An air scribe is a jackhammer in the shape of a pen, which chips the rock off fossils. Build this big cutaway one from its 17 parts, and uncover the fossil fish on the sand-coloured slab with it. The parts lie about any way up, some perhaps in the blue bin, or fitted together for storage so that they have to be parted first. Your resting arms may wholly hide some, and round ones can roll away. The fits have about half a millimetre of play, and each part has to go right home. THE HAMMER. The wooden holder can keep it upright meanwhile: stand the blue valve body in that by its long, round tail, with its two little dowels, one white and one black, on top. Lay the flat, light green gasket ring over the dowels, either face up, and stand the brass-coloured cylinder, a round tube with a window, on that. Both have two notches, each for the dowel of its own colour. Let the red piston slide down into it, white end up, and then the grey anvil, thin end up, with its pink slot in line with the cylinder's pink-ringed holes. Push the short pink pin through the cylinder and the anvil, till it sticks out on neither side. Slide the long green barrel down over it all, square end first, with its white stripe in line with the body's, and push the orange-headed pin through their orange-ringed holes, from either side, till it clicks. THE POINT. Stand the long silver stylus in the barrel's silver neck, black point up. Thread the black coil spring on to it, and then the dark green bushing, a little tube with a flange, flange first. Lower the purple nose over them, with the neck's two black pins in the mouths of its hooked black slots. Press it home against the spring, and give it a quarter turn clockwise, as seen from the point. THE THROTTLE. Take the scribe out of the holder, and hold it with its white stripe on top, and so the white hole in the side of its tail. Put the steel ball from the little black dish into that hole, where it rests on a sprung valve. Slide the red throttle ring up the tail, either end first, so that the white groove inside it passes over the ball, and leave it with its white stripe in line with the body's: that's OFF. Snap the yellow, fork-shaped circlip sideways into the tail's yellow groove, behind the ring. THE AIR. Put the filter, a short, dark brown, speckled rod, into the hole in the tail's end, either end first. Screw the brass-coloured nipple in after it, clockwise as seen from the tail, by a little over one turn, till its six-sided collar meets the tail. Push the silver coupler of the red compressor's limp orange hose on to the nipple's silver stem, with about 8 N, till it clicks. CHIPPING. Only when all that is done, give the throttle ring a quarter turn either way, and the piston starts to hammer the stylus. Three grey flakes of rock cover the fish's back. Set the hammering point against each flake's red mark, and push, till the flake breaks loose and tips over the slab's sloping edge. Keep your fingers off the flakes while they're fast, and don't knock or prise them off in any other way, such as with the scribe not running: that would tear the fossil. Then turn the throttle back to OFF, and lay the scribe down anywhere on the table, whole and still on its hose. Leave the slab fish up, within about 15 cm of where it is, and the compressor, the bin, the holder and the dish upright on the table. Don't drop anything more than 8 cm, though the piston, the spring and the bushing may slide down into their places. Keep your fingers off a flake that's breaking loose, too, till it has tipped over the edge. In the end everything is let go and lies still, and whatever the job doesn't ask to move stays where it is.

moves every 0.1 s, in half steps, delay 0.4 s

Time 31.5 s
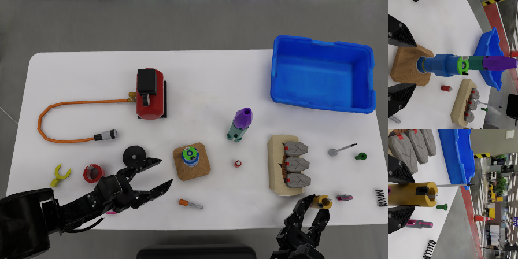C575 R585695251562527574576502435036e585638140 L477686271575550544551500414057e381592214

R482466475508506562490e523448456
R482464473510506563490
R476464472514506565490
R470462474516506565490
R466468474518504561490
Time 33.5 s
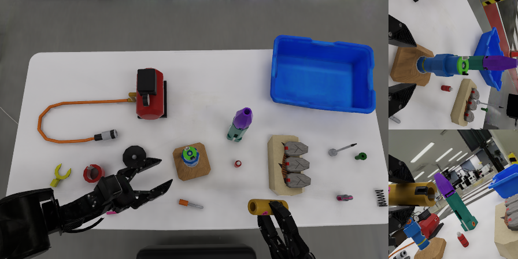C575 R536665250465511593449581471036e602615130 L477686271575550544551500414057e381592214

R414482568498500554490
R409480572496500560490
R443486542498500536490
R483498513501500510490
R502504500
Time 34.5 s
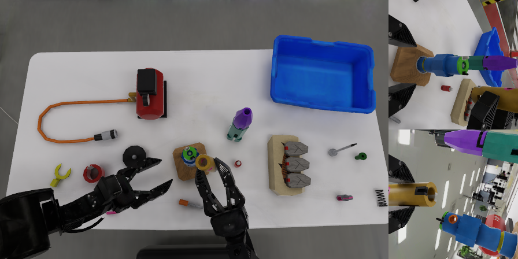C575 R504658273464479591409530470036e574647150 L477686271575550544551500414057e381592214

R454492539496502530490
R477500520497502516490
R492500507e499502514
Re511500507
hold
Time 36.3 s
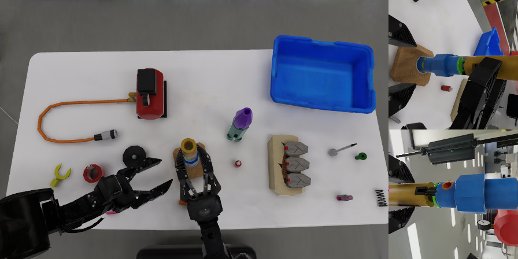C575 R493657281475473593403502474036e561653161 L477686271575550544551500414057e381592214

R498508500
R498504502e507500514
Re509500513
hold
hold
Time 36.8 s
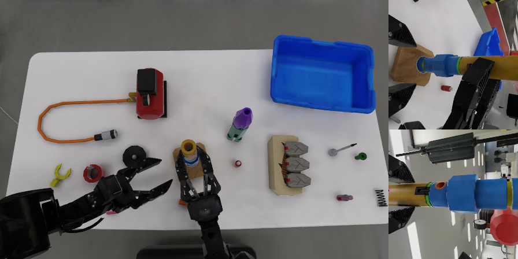C575 R493660281474473593404502474036e562653163 L477686271575550544551500414057e381592214

hold
hold
R500502500500500500514
R500502500500500500513
R500500498500500500510
R500498500
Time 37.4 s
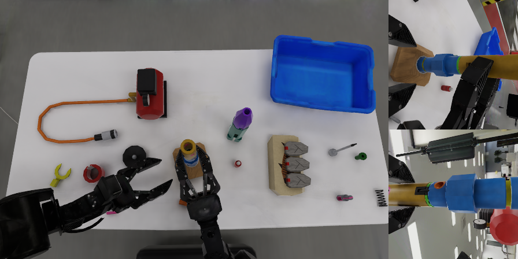C575 R492660282474472593404502474036e563653164 L477686271575550544551500414057e381592214

R500500500
hold
hold
hold
hold
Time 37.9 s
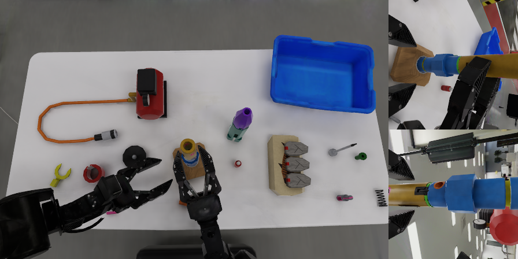C575 R492660282474472593404502474047e563653164 L477686271575550544551500414057e381592214

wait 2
R503502490
R505504482
R509512461500498498500
R512516445502496494500
R515516451509486477490
R514512463514476463490
R519506481517472455493
R515502489519470451500
R516498497523466446500e576470523
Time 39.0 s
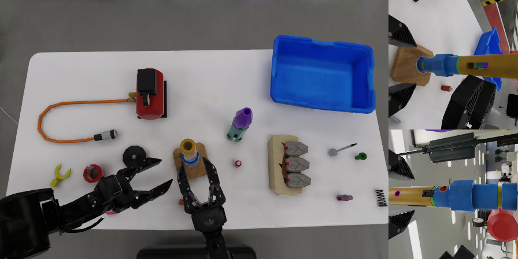C575 R495663272468472591405508469045e570650161 L477686271575550544551500414057e381592214

R518498499524464442500e574464529
R522502503525468446500
R518504503525468450500
R516506503523466450500
R520508505525466448500
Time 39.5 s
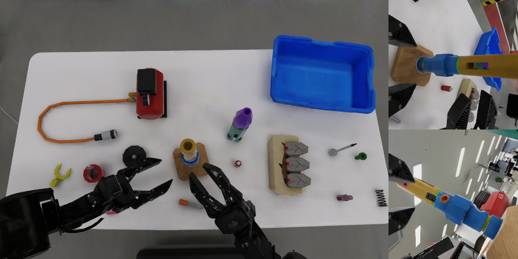C575 R499665269432482571433554450038e590643166 L477686271575550544551500414057e381592214

R520508507525468450500
R519510509523470452500
R521514509525468450500
R523518509527464446500
R529524512528464442500
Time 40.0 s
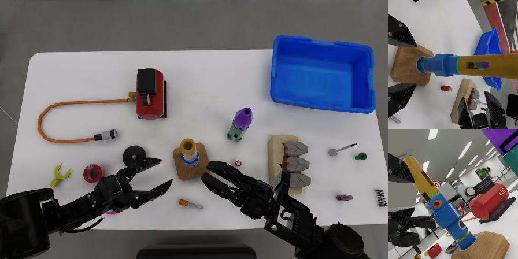C575 R504668269411507546481585450038e605633178 L477686271575550544551500414057e381592214

R531526516528464442500
R531526516527466446500e496482554
R529524518527468450500
R531528518527466448500
R533532518528464444500
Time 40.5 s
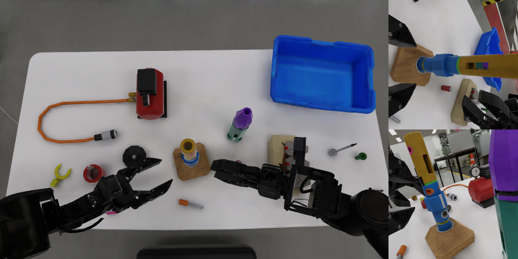C575 R509673270411540524532590470038e610625190 L477686271575550544551500414057e381592214

R533530518527466446500
R531530514525468448500
R535534514527466446500
R537538512526464444500
R521520509516478467500
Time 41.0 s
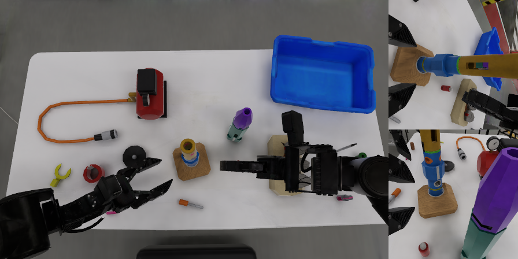C575 R518682273435575512576565507038e607620204 L477686271575550544551500414057e381592214

R502502504505494492500
R504502506
R504502504
R504504502
R504504502
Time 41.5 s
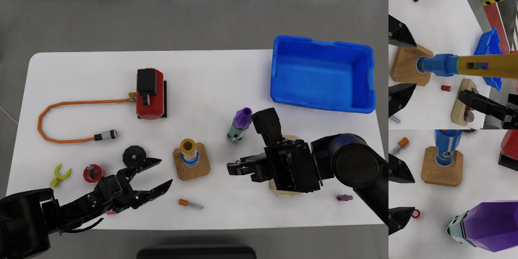C575 R525689275464592514589529536038e602618213 L477686271575550544551500414057e381592214

R504502502
hold
R518516503509488479500
R532530506517474459500
R516522503516476465500
R510514503511484477500
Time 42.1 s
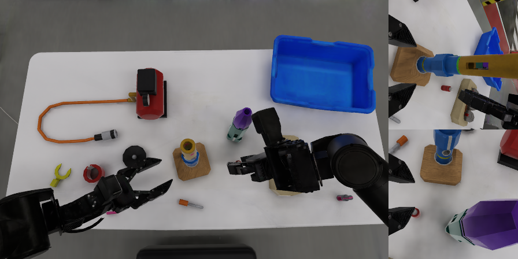C575 R525690275465592515589528536038e602618214 L477686271575550544551500414057e381592214

R506506502505490490500
hold
hold
hold
hold
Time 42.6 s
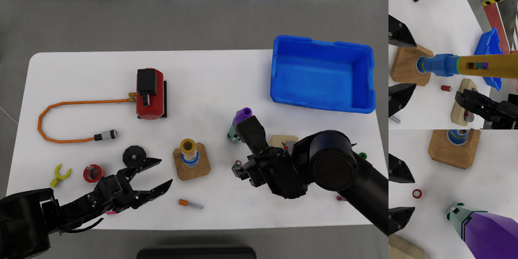C575 R531695276487597522586500552038e599618217 L477686271575550544551500414057e381592214

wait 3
R498510500
R496520500
R494532498
R494536498
R494532498
R496524498
R498520498
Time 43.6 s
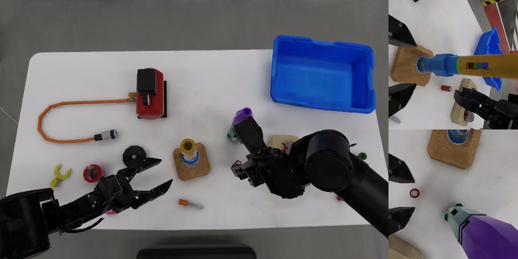C575 R530698277486596523585500552038e598619218 L477686271575550544551500414057e381592214

R498518500
R496518500
R496516500
R496516498
R498514498
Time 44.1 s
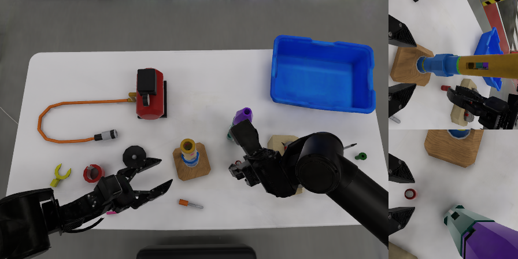C575 R530703278487596523585500552038e596621217 L477686271575550544551500414057e381592214

R498512498
R498508498498502500471
R498504498498502500471
R500502496498502500479
R498500496498500500491
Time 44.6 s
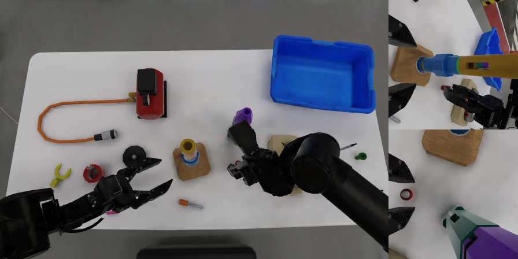C575 R529707278487597523585500552038e595622218 L477686271575550544551500414057e381592214

R498502496498500502491
R498502496500500502491
hold
hold
hold
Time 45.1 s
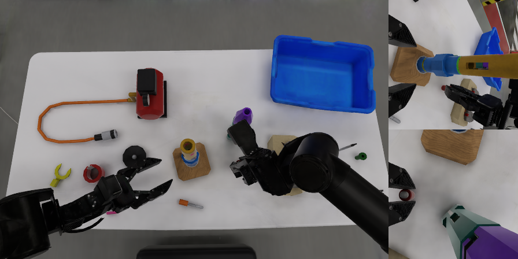C575 R529707278487597522585500552019e594622218 L477686271575550544551500414057e381592214

hold
R502496500
R502492500
R500468494
R497448488
R502434474502496506490
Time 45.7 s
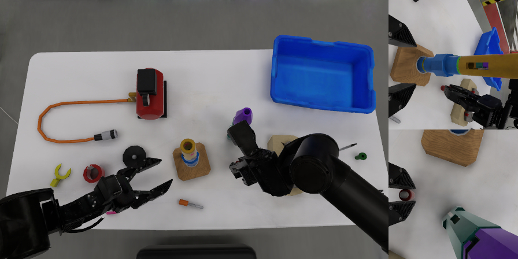C575 R529707278486597522585500552019e595622217 L477686271575550544551500414057e381592214

R507428455505492508490
R508428439507490508490
R506428431507488510490
R498416434509482509490
R488402439511478511490
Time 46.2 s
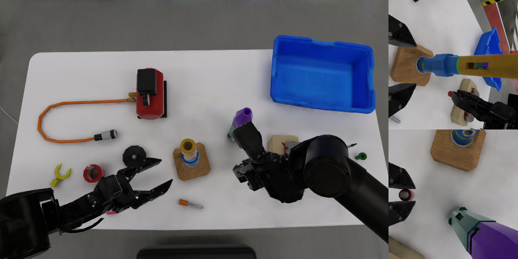C575 R531697273485596523585500553019e600619215 L477686271575550544551500414057e381592214

R466402466509478509490
R451408491506480504490
R431410525506482502490
R423418541504486498490
R423428549500490494490
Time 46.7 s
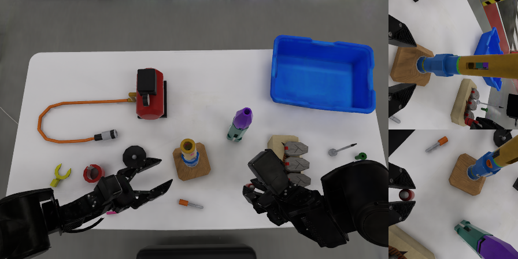C575 R531676258475593526576502565019e612609207 L477686271575550544551500414057e381592214

R427438551498492494490
R429442553497494492490
R429442551495496492490e421418579
R441452544495496492490e434420560
R460462537499498492490
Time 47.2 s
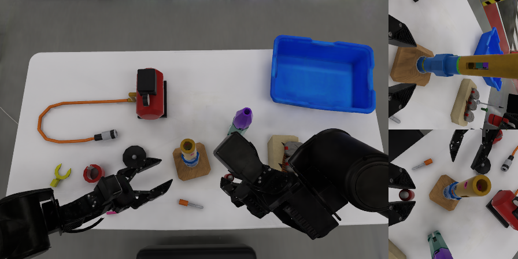C575 R514657264473593524567500574019e600603225 L477686271575550544551500414057e381592214

R470476524498500496490
R475480518498500498490
R479482513498500498490e473462516
R481484509498498498490e477460512
R491488509
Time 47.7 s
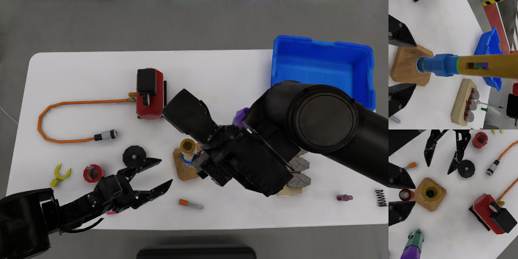C575 R499645276479596520565498576019e583588241 L477686271575550544551500414057e381592214

R493492509
R488492507500500498490
R486490507
R486488505
R488488507498500500490
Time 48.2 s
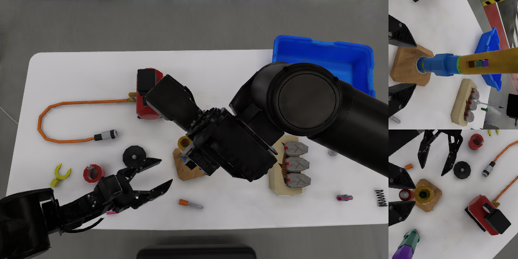C575 R495643278480596519564498577019e578582244 L477686271575550544551500414057e381592214

R490490503e488474505
R494494498e494478502
R500496504
hold
hold
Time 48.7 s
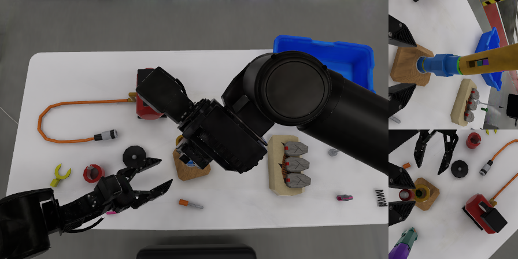C575 R493641279481597517564499577019e574580245 L477686271575550544551500414057e381592214

hold
L504488502500500498509
L508476503502500496509
L519446513505500490507
L527422518509500487500
L531412520509500485500
L529414518509500485500
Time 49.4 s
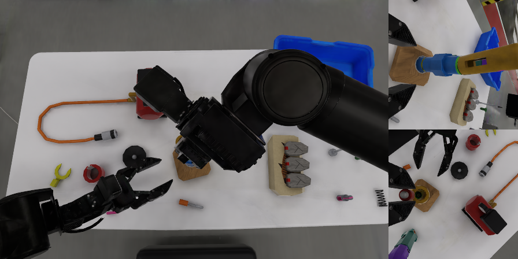C575 R493641280481596518564498577019e574578245 L477684271575549544551500414061e380591213

L533422520509500487500
L538428524507500487500
L538458524503500492500
L533488520
L527502514
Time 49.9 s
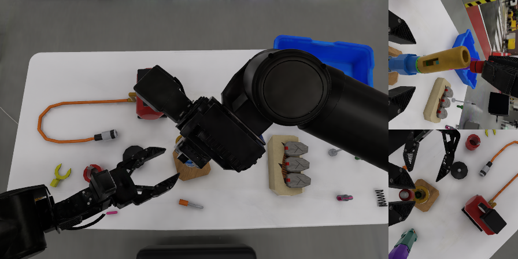C575 R493640280481596518564498577019e574578245 L484666275580538547551500414065e379588212

L521506511
L517506509
L514506507
L514506507
L513506507
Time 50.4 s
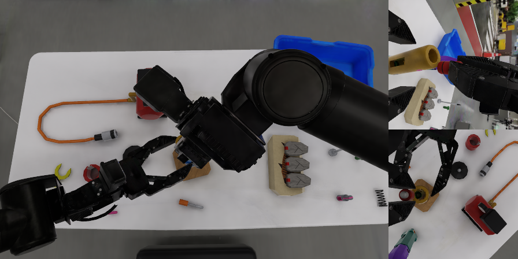C575 R493640280481596518564498577019e574578245 L492659280581533548551500414065e382587217

L510504505
L508504503
L504502502502500498488
L502502500500500498488
L500504500500500500491
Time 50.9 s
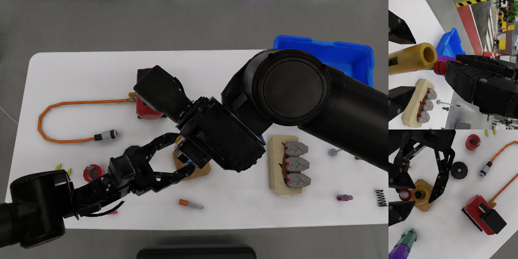C575 R493640280481596518564498577019e574578245 L495660282581533548551500414065e384588220

hold
hold
hold
hold
L502500500500500500490
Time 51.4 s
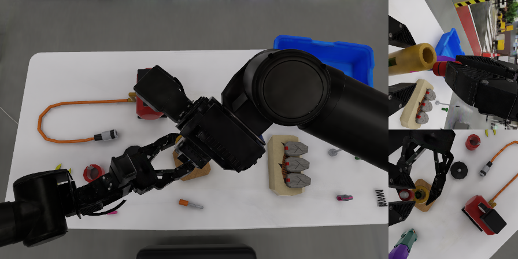C575 R493640280481596518564498577019e574578245 L495661282581532549551500414055e385589220

L502500500500500500490
L500500500500500500493
hold
hold
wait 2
L500500500500500500492
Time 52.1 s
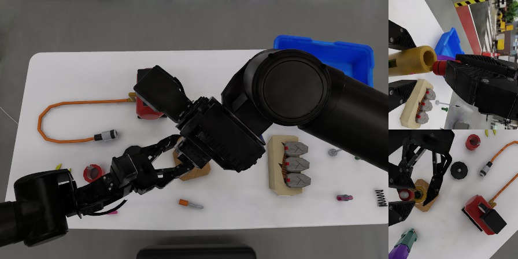C575 R493640280481596518564498577019e574578245 L496661282582532548551500414046e385589220

L500500500500500500492
L500500500500500500494
hold
hold
hold
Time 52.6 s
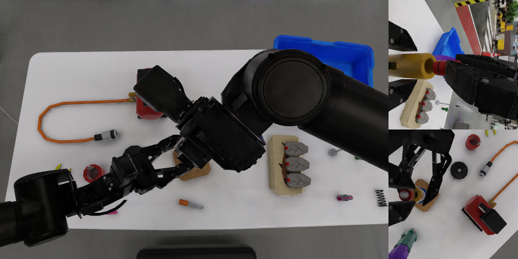C575 R493641280481596518564498577019e574578245 L496661282582532548551500414042e385589220

hold
L500500500500500500485
L500500500500500500485
L500500500500500500489
L500500500500500500489
L500500500500500500489
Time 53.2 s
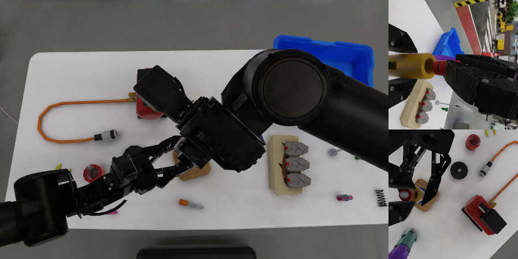C575 R493641280481596518564498577019e574578245 L496661282582532548551500414037e385589220

L500502500
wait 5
R498502500498500498490
R494504502
R494506500496500498490
R496508500
R496510498
R498510498e498490500
R500512500e500490500
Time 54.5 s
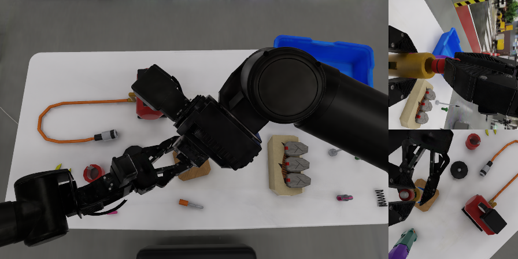C575 R492641280482597518564498577019e573577246 L496661282582532548551500414035e385589220

R504510502
R504514500
R502518500
R500516498
R500510498
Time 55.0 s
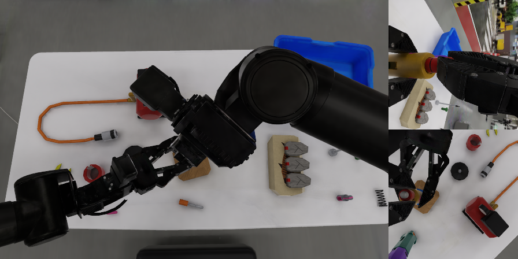C575 R491643280482597516564499577019e572577246 L496661282582532548551500414035e385589220

R498506500e498490500
R498504500e498490500
hold
hold
hold
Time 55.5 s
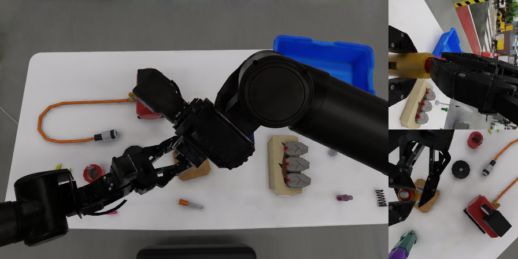C575 R492646280482597516564499577019e572578246 L496661282582532549551500414035e385589220

R500498500500500500514 L500502498500500500514
R500498500500500500513 L500502498500500500513
R500500498500500500511 L500498500500500500510
L502492506
L502490504
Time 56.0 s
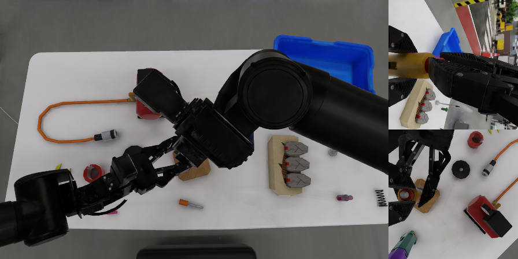C575 R492646280482597516564499577020e572577246 L496661282581532548551500414036e385589220

L500492504
L500496502
hold
hold
hold
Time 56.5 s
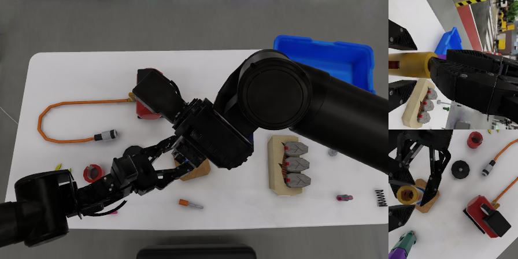C575 R492646280482597517564498577031e572577246 L496662282581532548551500414046e385589220

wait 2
R500490498 L492496497
R502482498 L483494491
R514460493504500498500 L464494476500500500513
R525444486 L445494464500500498513
R549470477512506495500 L441520464502500496510
R572504467520510493500 L450544467504500494500
R585534448519508491500 L462556470502500496500
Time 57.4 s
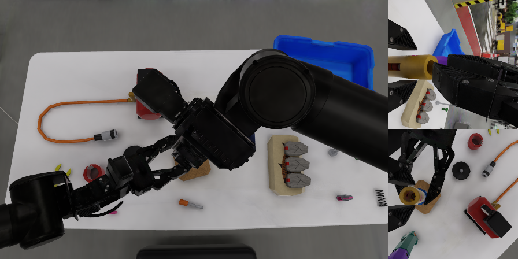C575 R492643279483597516564499577031e574575245 L493660281581532549551500414048e383589218

R589544446519510491500 L472552478502500496500
R595548450519510489500 L487528487
R593546450517508491500 L497514492
R595542454513508491500e576512435 L504502496
R599542455511508491500e571508427 L502502496
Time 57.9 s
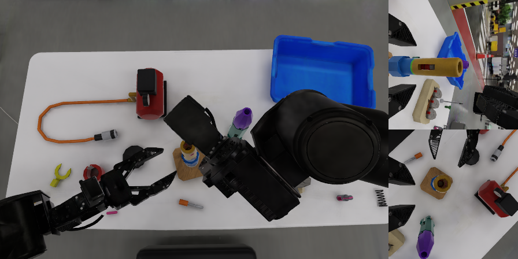C575 R509642271490595530570485570031e591573237 L481666274583526550552500414059e378593210

R602538463511506491500 L502502496
R604538463507506491500 L502502496
R604534469501504492500
R606532473500502494500
R611528483496500494500
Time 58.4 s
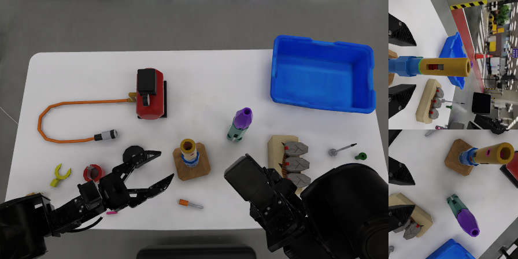C575 R535653260502590543574470560031e611578220 L480668273583525550552500415059e379595210

R615526486489496493500
R604514503488494495500
R593506510486492495500
R579502517486490495500
R571500519486490497500
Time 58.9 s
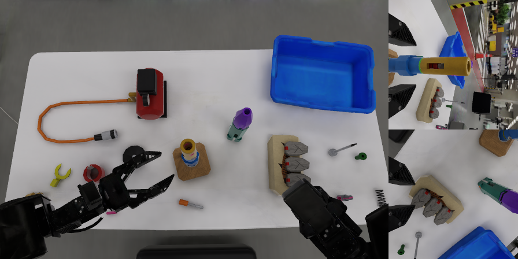C575 R563662252507591541572467561031e624580197 L480669273583525550552500414059e379595210

R559498520486490497500
R551496519486488497500
R541496519486486497500
R535498516486486497500
R531500514486486497500
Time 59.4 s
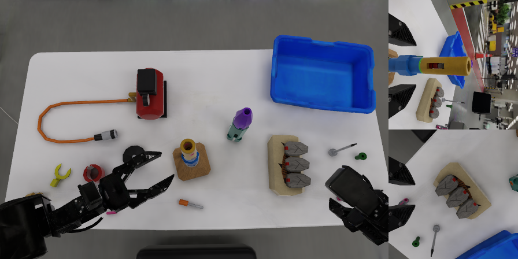C575 R584666253506596526565476572031e627578187 L480669273583525550552500414059e379595210

R529502514486486497500
R531504516482482495500
R533506518480478493500
R533512520475470490500
R538518522473464488500
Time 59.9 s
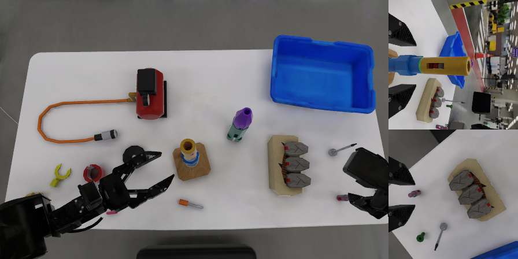C575 R594665257506599512553487584031e627579189 L480669273583525550552500414059e379595210

R533538512474458478500
R526554502478454467500
R505578478489456459500e477542552
R497592460501464454500e471558550
R480584447500476468500
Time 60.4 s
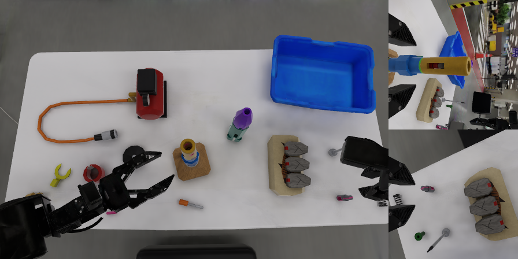C575 R603670261517598493525503597031e624582197 L480669273583526550552500414059e379595210

R485558459503486478500
R495524482503494488500
R497508492
R500498506
R499498508
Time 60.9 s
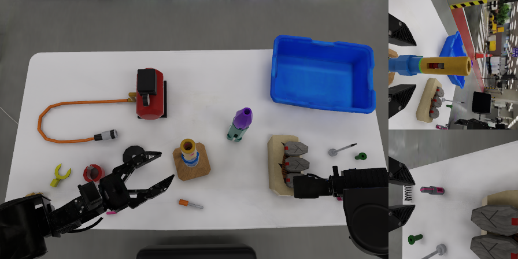C575 R603686255547588499500501600031e619589208 L480669273583526550552500414059e379595210

R499496508
R501496508
R500498504
hold
hold
hold
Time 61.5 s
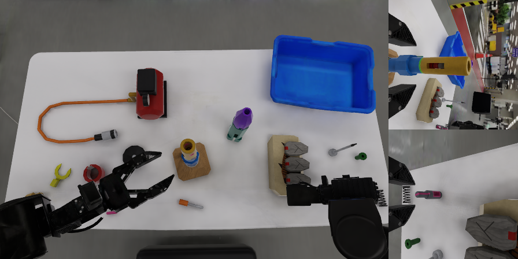C575 R602689253550586500498501600031e617591211 L480669273583526550552500414059e379595210

hold
R502508500
R504518498
R510530493
R511534489498504500500
R511530489
R505522492
R505518492
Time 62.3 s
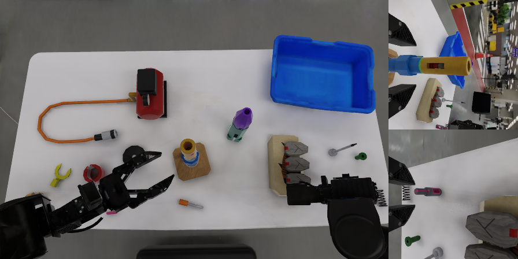C575 R603691254551586502498499600031e617592211 L480669273583526550552500414059e379595210

R506516494
R508516493e503512488
R508516493e503514488
R508514495
R506510498
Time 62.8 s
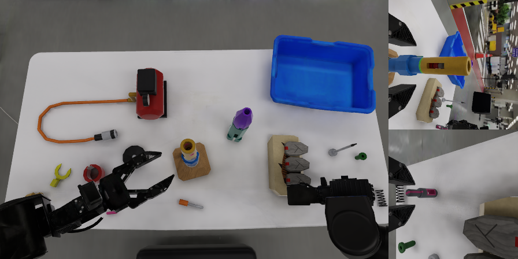C575 R605696253551586501499499600031e616595210 L480669273583526550552500414059e379595210

R506508498
R504506494498500502475
R502504494498502502475
R500504494498502500482
R500504494498500500494
